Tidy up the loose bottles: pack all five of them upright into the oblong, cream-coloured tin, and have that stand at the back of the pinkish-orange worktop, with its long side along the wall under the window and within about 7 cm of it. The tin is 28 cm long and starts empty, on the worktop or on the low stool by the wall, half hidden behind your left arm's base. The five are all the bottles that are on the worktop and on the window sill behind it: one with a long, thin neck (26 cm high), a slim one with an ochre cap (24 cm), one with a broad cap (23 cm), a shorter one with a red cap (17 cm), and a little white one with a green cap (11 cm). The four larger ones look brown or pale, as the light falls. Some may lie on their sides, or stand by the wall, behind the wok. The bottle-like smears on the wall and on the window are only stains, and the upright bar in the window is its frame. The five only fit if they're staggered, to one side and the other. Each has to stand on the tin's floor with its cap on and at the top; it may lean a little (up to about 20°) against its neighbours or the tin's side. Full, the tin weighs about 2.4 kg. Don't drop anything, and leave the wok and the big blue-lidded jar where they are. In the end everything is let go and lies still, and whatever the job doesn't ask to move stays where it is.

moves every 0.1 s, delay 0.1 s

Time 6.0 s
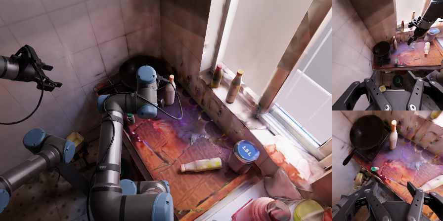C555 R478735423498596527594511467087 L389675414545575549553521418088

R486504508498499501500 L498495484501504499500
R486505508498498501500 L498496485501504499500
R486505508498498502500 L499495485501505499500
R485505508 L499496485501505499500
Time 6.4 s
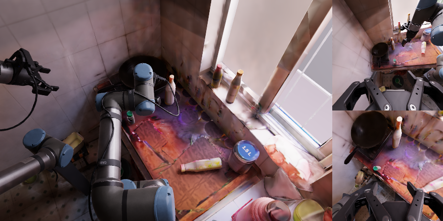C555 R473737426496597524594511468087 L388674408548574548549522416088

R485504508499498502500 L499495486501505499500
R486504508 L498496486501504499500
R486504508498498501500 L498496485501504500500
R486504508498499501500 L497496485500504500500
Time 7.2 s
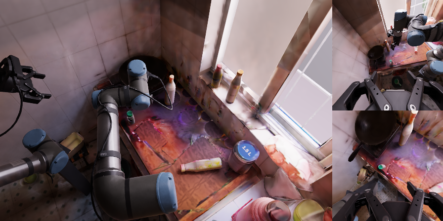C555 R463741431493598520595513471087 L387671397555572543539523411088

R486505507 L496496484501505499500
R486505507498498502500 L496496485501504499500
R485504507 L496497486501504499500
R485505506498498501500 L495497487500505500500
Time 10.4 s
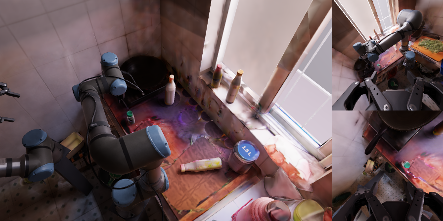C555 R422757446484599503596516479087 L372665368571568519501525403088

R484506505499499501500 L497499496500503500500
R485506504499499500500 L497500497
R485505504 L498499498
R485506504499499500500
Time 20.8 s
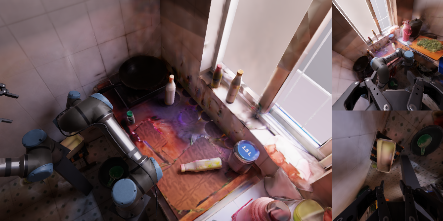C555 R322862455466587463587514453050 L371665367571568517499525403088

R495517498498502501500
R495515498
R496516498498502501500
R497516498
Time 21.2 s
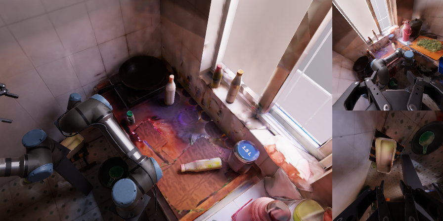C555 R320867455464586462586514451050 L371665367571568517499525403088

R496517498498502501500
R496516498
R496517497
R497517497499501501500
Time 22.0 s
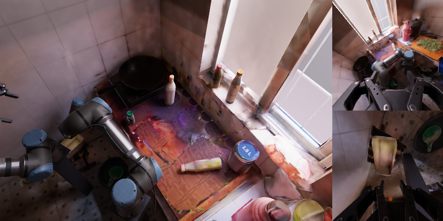C555 R318879453462584461584514447050 L371665367571568517499525403088

R498516497498501501500
R498516497
R497517497499502501500
R498517497499502501500
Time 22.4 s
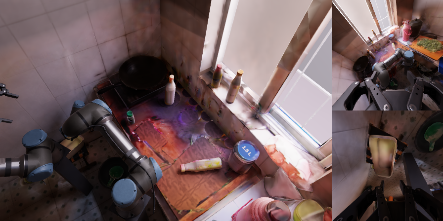C555 R317884452460583460583514446050 L371665367571568517499525403088

R497517497
R498516497498501501500
R498516497
R499516496498502501500
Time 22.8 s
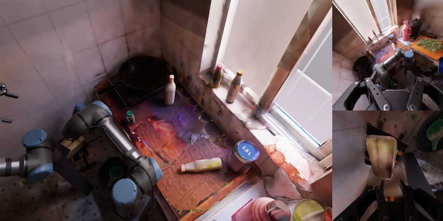C555 R317890451459581459582513444050 L371665367571568517499525403088

R499515497
R499513497499502501500
R499512498
R500511498499501501500
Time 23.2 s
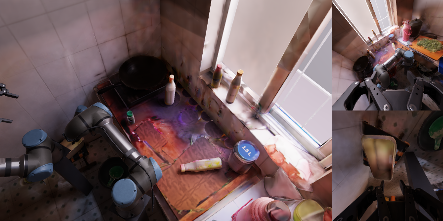C555 R316895450457580459580514442050 L371665367571568517499525403088

R500511498
R499509498499501501500
R500508499
R500507498
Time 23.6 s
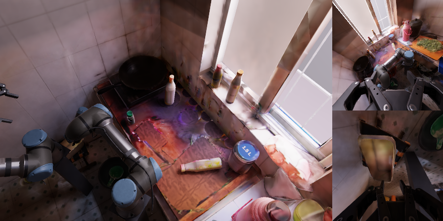C555 R316898450456580459580514441050 L371665367571568517499525403088

R500506499
R500506499499501501500
R500506499
R501506499
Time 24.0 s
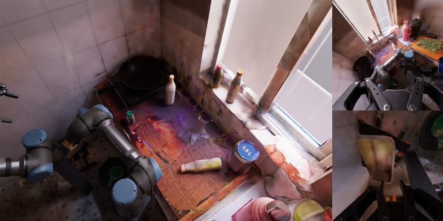C555 R316900449455579458579514441050 L371665367571568517499525403088

R501505499
R500504499
R500504499
R500504499
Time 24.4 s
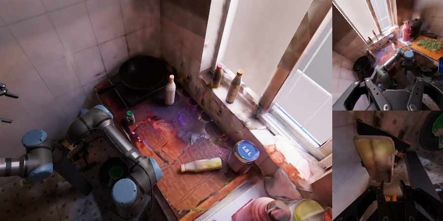C555 R316901449455579458579514440050 L371665367571568517499525403088

R500504499
R500504499499501500500
R500504499
R500503499
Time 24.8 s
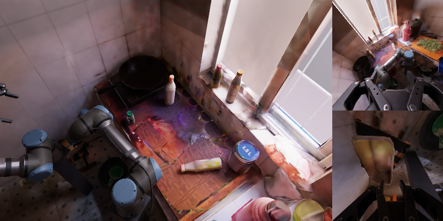C555 R316903449455579458579513440050 L371665367571568517499525403088

R500503500
R500504500
R500504500
R500504499
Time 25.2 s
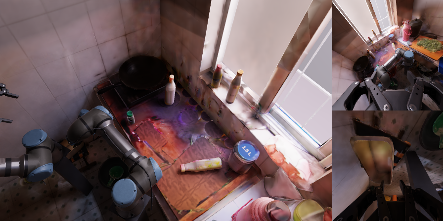C555 R316904449455579458579513440050 L371665367571568517499525403088

R500503499499500501500
R500503499
hold
hold
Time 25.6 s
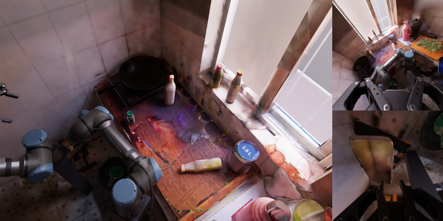C555 R316904448454578458579514440050 L371665367571568517499525403088

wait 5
R500506500
R499512501
R499516501499501500500
R498516500
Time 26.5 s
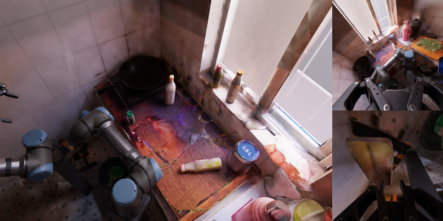C555 R316908449454578457578513439050 L371665367571568517499525403088

R499516500
R498516500499500501500
R499511500
R499512499
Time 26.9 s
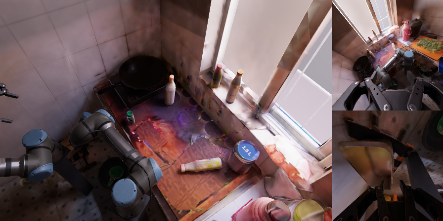C555 R316913449453577457578513439050 L371665367571568517499525403088

R499513500
R498517500
R498516500
R499512499
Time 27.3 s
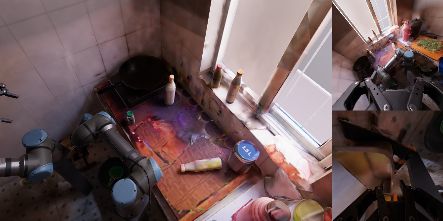C555 R315919449453577457578513439050 L371665367571568517499525403088

R499512499
R498513499
R498510499500500500460
R499504499500500500460
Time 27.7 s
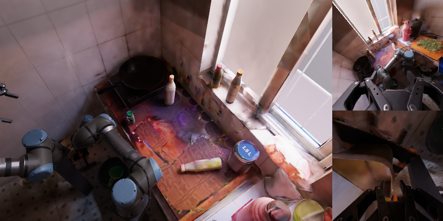C555 R315923449453577457578513439049 L371665367571568517499525403088

R499500499500500500460
R499499499500500500466
R499499499500500500481
R499499499500500500492
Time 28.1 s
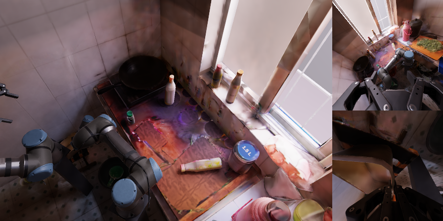C555 R315923449453577457578513438006 L371665367571568517499525403088

R499499500500500500493
R499499501500500500493
R499499501500500500493
hold
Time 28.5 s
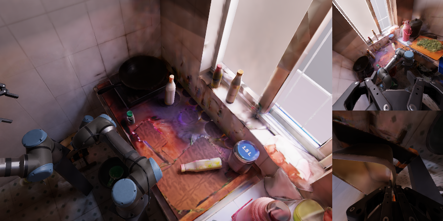C555 R315923449453577456578513438006 L371665367571568517499525403088

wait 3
R500495500
R500491500
R500484500
R500480500
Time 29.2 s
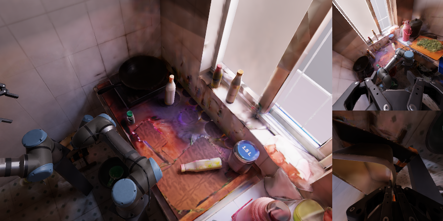C555 R315920448453577456578513438006 L371665367571568517499525403088

R501467496498500498493
R502457492495500496493
R503445490493501494493
R503440491493501495493
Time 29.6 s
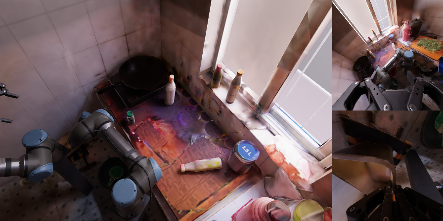C555 R316906446456576453578506438006 L371665367571568517499525403088

R503437493495502496493
R504437494496502497493
R505437496497502498493
R505436498497502498493
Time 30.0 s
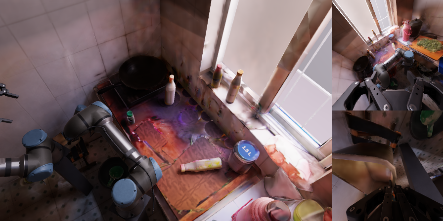C555 R317883444458576449577499436006 L371665367571568517499525403088

R506436501
R507436502499502500493
R508437503500502501493
R508437503501503501493
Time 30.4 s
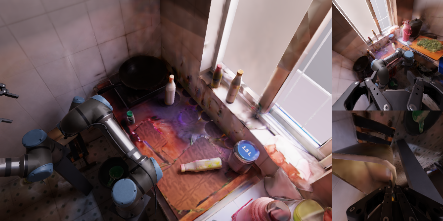C555 R319859444458575449575498434006 L371665367571568517499525403088

R510438504501503501494
R511438504502503501493
R513438505502503502493
R513438505502504502493
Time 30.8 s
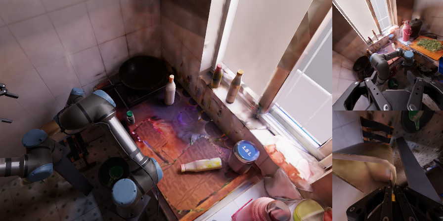C555 R323836445455575452573501432006 L371665367571568517499525403088

R515439506503504503493
R516439505503504503493
R518439505504504503493
R520440504503504503493
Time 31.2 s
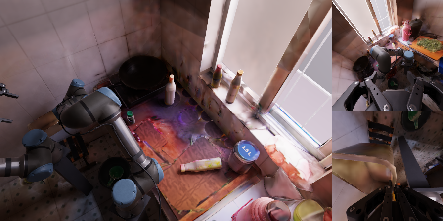C555 R328813447450575458569506428006 L371665367571568517499525403088

R523441503503504503493
R525442502503504504493
R527443501504505504493
R529444500504505504493
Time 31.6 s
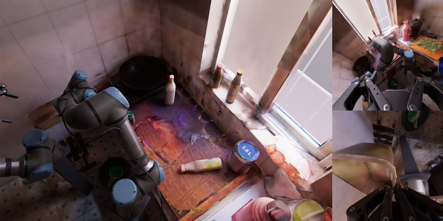C555 R337792448444575464565512425006 L371665367571568517499525403088

R534449497503507501493
R539453494501509499493
R542457491500510498493
R542457491500510499493
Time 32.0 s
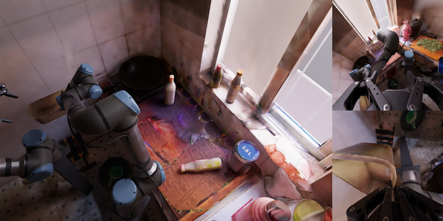C555 R350774446441575472557515419006 L371665367571568517499525403088

R541457490501510498493
R541457491501510498493
R541457491500509498493
R542458491500509499493
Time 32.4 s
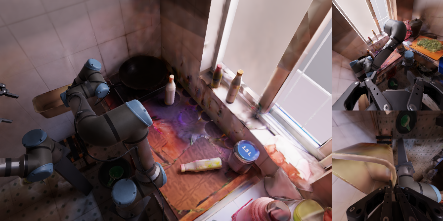C555 R367755441439577480546514412006 L371665367571568517499525403088

R541458490500510498493
R542457490501510498493
R526473494500506499493
R512490498
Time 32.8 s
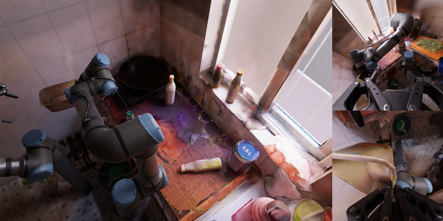C555 R379742438439578487537514408006 L371665367571568517499525403088

R500502501
hold
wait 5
R505501502500502500493
R520503510500505500493
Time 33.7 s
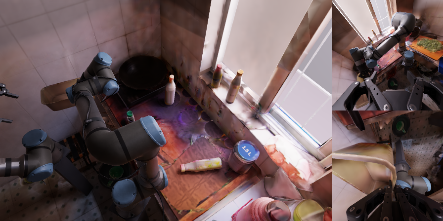C555 R379743439439578487537514408006 L371665367571568517499525403088

R543506519500510500493
R567509527500515500494
R588511529500520500493
R605513528501524500493
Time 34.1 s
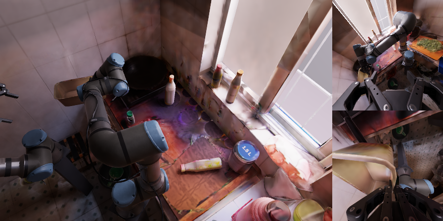C555 R401746447438578497521513403006 L371665367571568517499525403088

R620515521501527500493
R630517511500529500493
R637517499500531500493
R637517485500532500493
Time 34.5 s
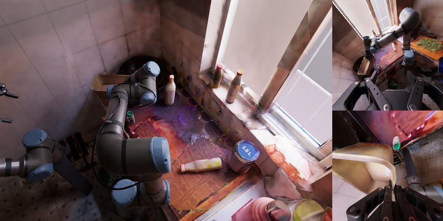C555 R454753451442578523480514403006 L371665367571568517499525403088

R633517472500532500493
R624517460500530500493
R612516452500528500493
R597515448500526500493
